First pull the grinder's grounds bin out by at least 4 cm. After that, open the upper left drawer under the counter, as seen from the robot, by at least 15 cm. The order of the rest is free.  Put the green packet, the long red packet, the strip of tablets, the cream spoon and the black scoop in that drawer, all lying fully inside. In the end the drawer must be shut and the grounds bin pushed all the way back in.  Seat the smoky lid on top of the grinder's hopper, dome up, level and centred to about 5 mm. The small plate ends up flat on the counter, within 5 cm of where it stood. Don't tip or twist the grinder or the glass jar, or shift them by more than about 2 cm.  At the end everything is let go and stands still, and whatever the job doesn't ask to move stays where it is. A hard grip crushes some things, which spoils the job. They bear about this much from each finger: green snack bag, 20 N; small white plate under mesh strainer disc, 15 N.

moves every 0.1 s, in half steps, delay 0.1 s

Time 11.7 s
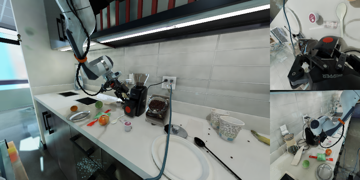C512 R490555399564576486448555565088e429432315

R505498490
R505498492
R505498492
R505498492
R505498492
R505498492
R505498492
R505498492
R505498492
R490494501
R475490510
R448492500500502502460
R421494490502498502460
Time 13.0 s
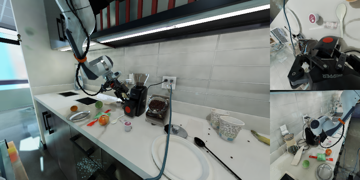C512 R489555398563576486449555566086e428432315

R399496483504496502460
R417494486504496502460
R413494490508494503460
R406494491510492503460
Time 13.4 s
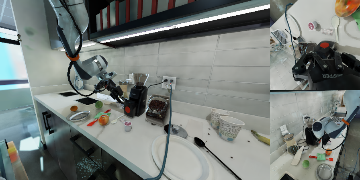C512 R479556393563576486448555565049e423429312

R395496488510490505460
R414494496508492505460
R412492496510492503469
R408492495510492503478
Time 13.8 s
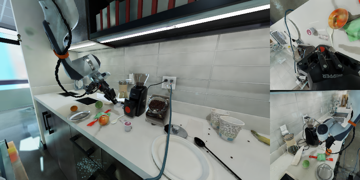C512 R469557389563577490445553564013e417426308

R394494492512492505487
R414492500510494505500
R412490498510492503500
R408492497510492503500
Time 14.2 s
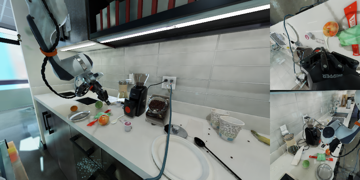C512 R458558384562578493443551564000e410423305

R396496492510490505500
R414494500510492505500
R414496498510492503500
R410500495512492503500
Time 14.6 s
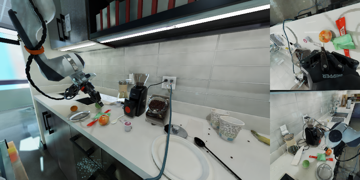C512 R448559380561579496441549564000e404422301

R398506492512490505500
R414502500510492505500
R416506498510492505500
R414514496512492505500
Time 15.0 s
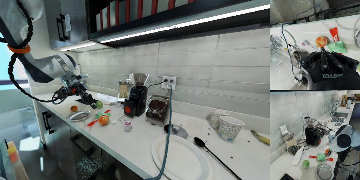C512 R438562375561580500439547564000e398421298

R405524489512490505500
R420516498510492505500
R424524498512490503500
R426532499514490503500
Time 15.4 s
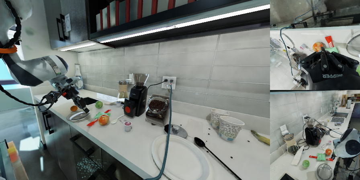C512 R430566370560580502437545564000e396421296

R418546494514488505500
R430536503510490505500
R430548501510492507500
R430558503509492509500
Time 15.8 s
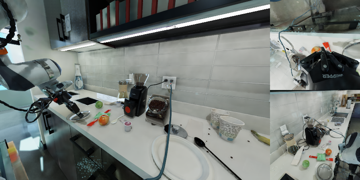C512 R424571364560579507436542564000e396421298

R428568499509492509500
R434560503507492509500
R437556507508494507500
R443548514508494507500
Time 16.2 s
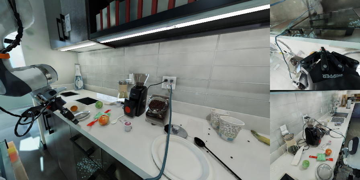C512 R419580359558580511434539565000e401423304

R445544516508494505500
R449538518506494504500
R452534521506494504500
R456528525506494504500
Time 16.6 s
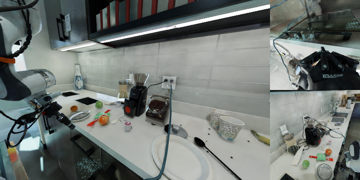C512 R416585356558581512434538565000e405425309

R460526529506496504500
R462524529506496504500
R462524529506496502500
R464524531506494502500
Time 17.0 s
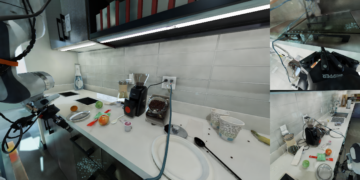C512 R414587355557581513433537565000e407426313

R465520534504494504500
R467516536504496504500
R471510540504496504500
R471508542504496502500
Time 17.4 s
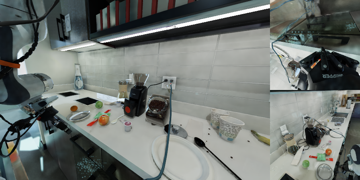C512 R413589354557581513433537565000e409427315

R473506540504496502500
R471508540504496502500
R475508534
R482508523
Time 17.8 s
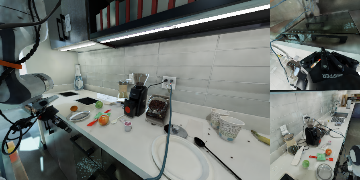C512 R411589358557581516432535564000e409428317

R491506509
hold
hold
R504496498
